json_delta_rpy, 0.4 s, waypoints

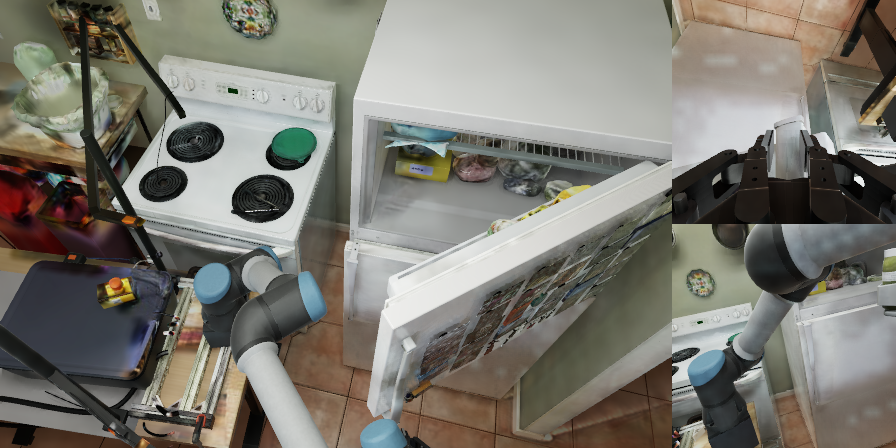R 488 -476 271, 5 62 -78, -100 8 0, 24. Camera 326 -713 1481, 4 58 -81, 100 -6 0

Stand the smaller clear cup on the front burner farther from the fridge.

{"arm": {"position": {"x": -73.5, "y": -27.9, "z": 35.5}, "rotation": {"roll": -4.7, "pitch": 6.5, "yaw": -25.1}, "grip": 0.28}}
